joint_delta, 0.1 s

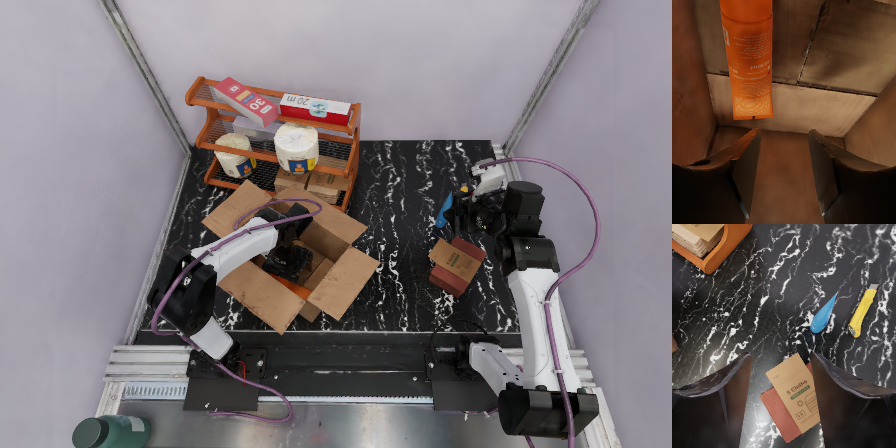R joints -3 57 62 -36 -22 -12, 301 -263 274, 82 33 -47, 37 -93 -1, 49. L joints -33 94 64 -60 1 -99, 219 119 69, 0 -1 -100, 91 -42 0, 44. Camera -159 2 975, 51 3 -86, 1 -100 -2

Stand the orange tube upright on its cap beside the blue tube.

R492501596409427456501 L508520478514503495501
